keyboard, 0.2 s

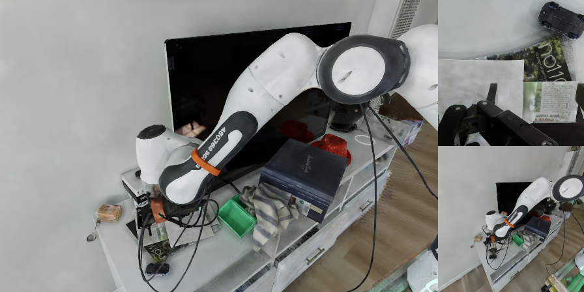R -149 632 524, 0 100 0, -93 0 -36, 87. Camera 727, 1 53 85, 100 -2 0

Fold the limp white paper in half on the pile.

> w1
